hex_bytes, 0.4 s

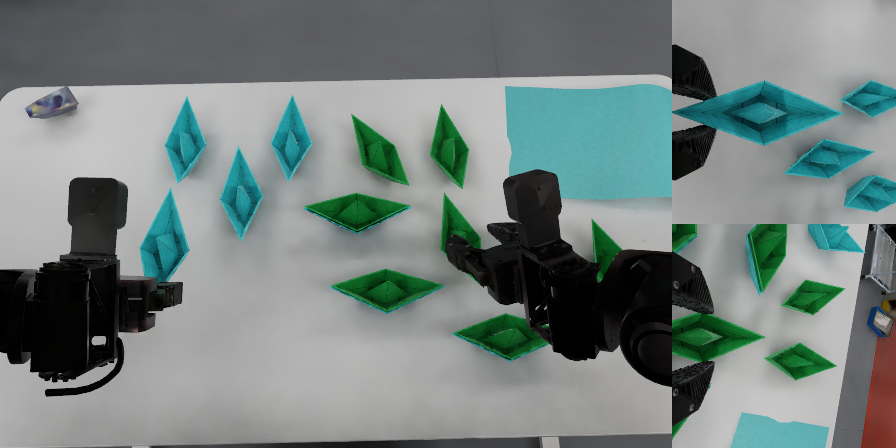R 187 760 331, -18 74 65, 96 0 28, 46. L -234 732 242, 2 91 41, 100 0 -4, 22. Camera 857, 0 91 42, 100 0 0

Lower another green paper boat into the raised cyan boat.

6F48079EE7F580B7FBA88800800800800800800CDF
